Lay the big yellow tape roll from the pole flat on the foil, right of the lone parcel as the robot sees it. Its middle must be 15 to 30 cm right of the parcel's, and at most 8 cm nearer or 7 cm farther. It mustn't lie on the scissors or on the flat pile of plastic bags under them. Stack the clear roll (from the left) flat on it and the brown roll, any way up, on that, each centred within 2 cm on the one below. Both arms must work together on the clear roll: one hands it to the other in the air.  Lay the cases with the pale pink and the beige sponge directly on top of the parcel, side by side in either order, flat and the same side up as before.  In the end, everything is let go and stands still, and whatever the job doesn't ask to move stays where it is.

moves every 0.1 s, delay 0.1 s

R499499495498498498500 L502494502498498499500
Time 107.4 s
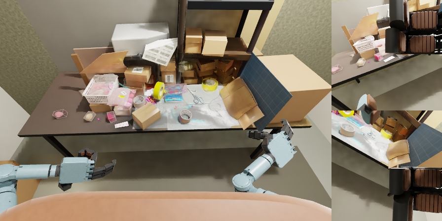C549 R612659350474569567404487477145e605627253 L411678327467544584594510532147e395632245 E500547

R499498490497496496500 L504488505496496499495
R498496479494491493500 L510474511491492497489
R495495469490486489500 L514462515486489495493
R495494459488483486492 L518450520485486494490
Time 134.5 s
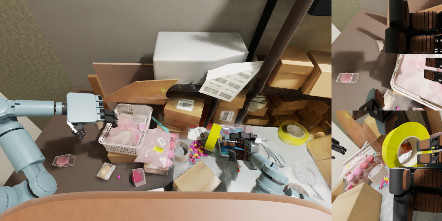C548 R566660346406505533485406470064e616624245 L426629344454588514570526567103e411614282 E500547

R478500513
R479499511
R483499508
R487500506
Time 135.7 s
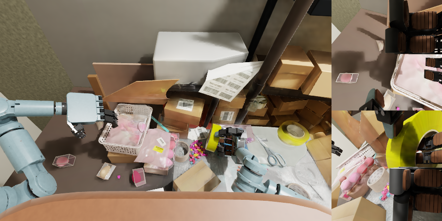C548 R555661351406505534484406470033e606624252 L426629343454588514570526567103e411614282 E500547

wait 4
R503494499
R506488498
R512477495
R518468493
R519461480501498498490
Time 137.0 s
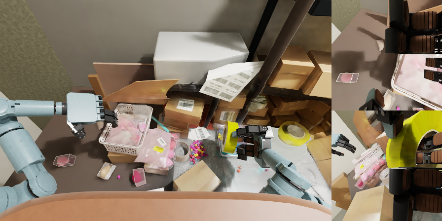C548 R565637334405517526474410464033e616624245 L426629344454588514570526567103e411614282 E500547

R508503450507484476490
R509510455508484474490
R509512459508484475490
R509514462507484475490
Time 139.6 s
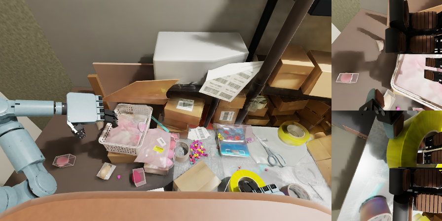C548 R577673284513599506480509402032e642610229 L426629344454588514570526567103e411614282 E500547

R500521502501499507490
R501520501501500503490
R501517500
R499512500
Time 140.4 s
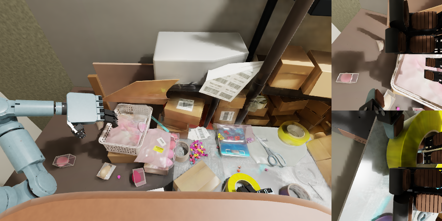C548 R577684285504600508479509403032e636615230 L426629344454588514570526567103e411614282 E500547

hold
R500501500500500501537
R500501500500500501537
R500501500500500500528
hold
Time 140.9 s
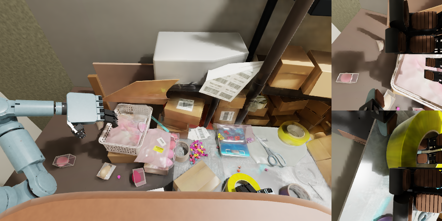C548 R577684285503600508479509403056e636615230 L426629344454588514570526567103e411614282 E500547

hold
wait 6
R500496500
R500492500
R500485500
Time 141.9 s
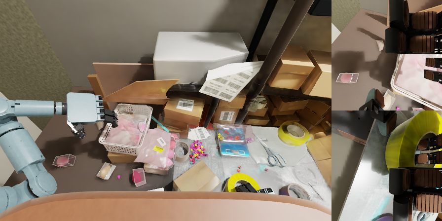C548 R577684285503600509479509403057e636615230 L426629344454588514570526567103e411614282 E500547

R500480500
R497469494
R493459489
R477460487499500504513
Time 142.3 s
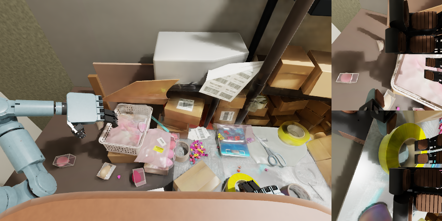C548 R576671284504599509479510403057e640612229 L426629344454588514570526567103e411614282 E500547

R462464487498500506513
R454468508498500507516
R452472528498500508511
R453473538499500508514
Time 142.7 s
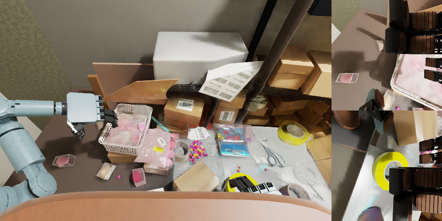C548 R560657284497600507479506402075e637614228 L426629344454588514570526567103e411614282 E500547

R454475540499500508510
R455479544499501507514
R455483546499501507511
R458493549499500507511
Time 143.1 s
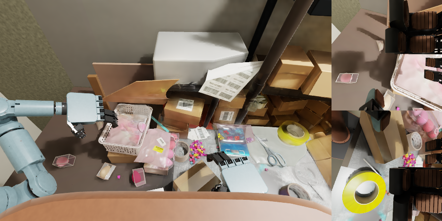C548 R541648302487599504478502402093e624621238 L426629344454588514570526567103e411614282 E500547

R462503552499500506508
R472520551500500504505
R481534548
R490539541500501500500
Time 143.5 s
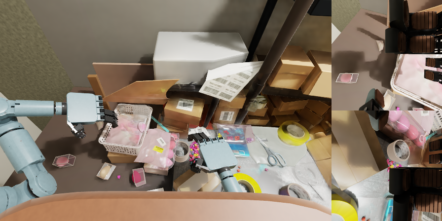C548 R528653324479598503478498402102e611623252 L426629344454588514570526567103e411614282 E500547

R492536535
R495526523
R498515514501500500500
R499507506
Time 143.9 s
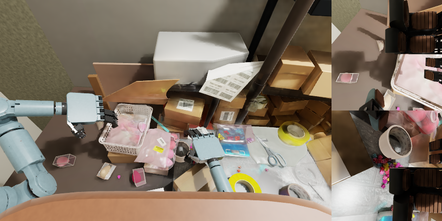C548 R525666336478597503477498403102e604622259 L426629343454588514570526567103e411614282 E500547

R500502502
hold
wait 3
R498506501
R496511502
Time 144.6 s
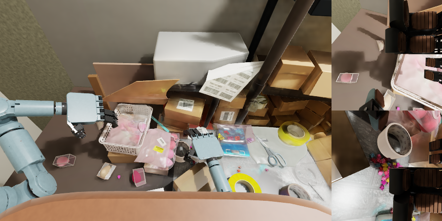C548 R525668337477597503477498403102e602622260 L426629344454588514570526567103e411614282 E500547

R493516503
R491519503499500499500
R492518502
R493515502
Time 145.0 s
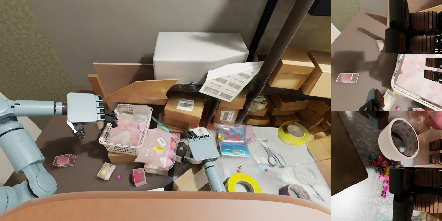C548 R522674338478597503477498403102e596622260 L426629343454588514570526567103e411614282 E500547

R494514501
R494513501
R496510501
R497508500
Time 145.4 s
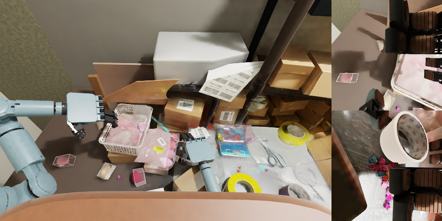C548 R520679339478597503477498403102e590622260 L426629343454588514570526567103e411614282 E500547

R498505500
hold
R500500500500500500460
R500500500500499500460
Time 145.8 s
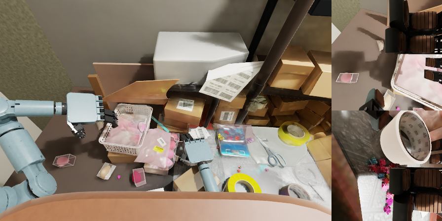C548 R519681339478598503477498403095e588622260 L426629343454588514570526567103e411614282 E500547

R500501500500500500460
R501501500500500500460
R500501500500500500460
hold
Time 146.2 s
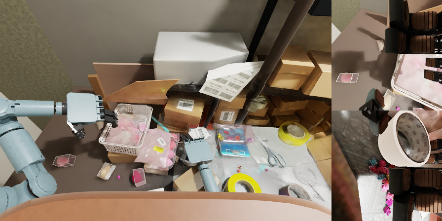C548 R518681339478597503478498403088e588622260 L426629343454588514570526567103e411614282 E500547

hold
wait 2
R503495500500499500490
R506491500500498500490
R514481499502497497490 L505499499502502500500
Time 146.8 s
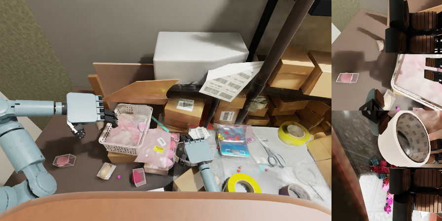C548 R519680339478598502479498402088e591622260 L426629343454588514570526567103e411614282 E500547

R519472498504496494490 L509497498504505500500
R522463495503495493490 L520493496508511499500
R522456492502493492490 L529490494512517498500
R511450485493495505490 L536488491516521498500
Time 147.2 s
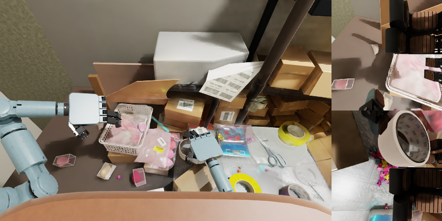C548 R527667336489599505486504401087e606621261 L432626343457586528577518561103e413615281 E500547

R502447478485498516490 L540486489518523498500
R496447473482499522490 L542486487518524497500
R493448472480500525490 L542486487518524497500
R492451473480500525490 L541486486518524498500
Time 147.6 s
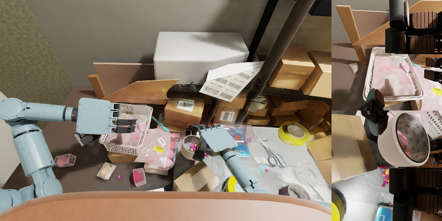C548 R527644327466593484492480402087e619619257 L449620338476574563594502533103e416615279 E500547

R491452475480501525490 L540486486518524498500e498500499
R492458480480501525490 L540487486518524498500e496499501
R492461484480500525490 L538488485518524498500
R494469491480500524490 L538488484518524498505
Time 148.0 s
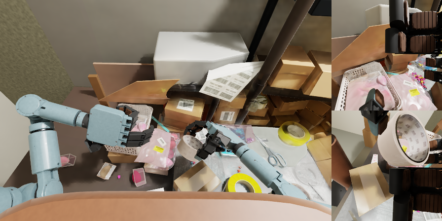C548 R523625318436565460504451413087e622620253 L467614332507553585600494496103e417615279 E500547

R493473496480501525490 L538488484518524498505
R494481503480501524490 L537488484518524498505
R495485507481501524490 L536489484518524498500e496488514
R497490512481501524490 L535490484518524498500e496485516
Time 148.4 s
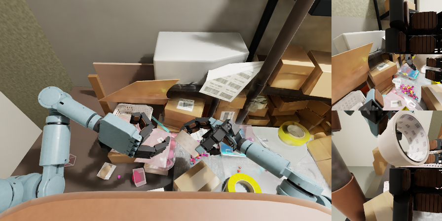C548 R520615317418522447526433431087e622620252 L483608325541526587591497458107e419611282 E500547

R497494514480500524490 L534491484518524499500
R498495514482501521490 L530491486516521499500
R498494513484501519490 L526493488514518499500
R498496509489500513490 L518496492509513500500
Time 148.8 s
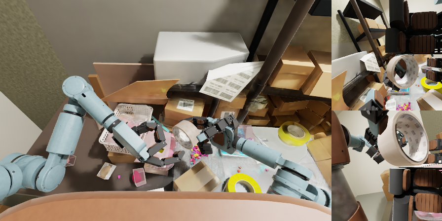C548 R519611322417478448550429450087e622621251 L497604319569503573572509432108e419604288 E500547

R500499506494500507490 L511498495506508500500e497489509
R500499503497500504490 L505499498503503500500e494495505
hold
hold
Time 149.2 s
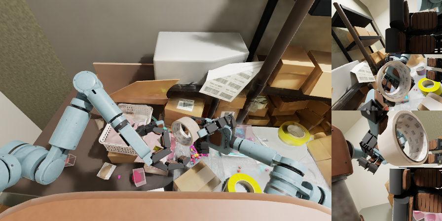C548 R519610324420466450557431456087e622621251 L501603316576497565565514425108e420600291 E500547

hold
L502502504499501500500
L504503508499502501500
L509504512
L513505514499501502500
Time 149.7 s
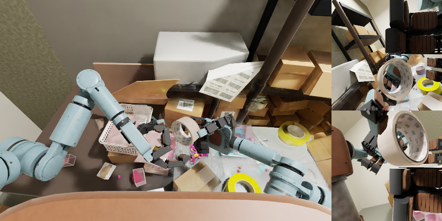C548 R519610324420465450557431456087e622621251 L502604319577498564564514424108e421597293 E500547

L513504513
L513503512
L511503509
L508502506
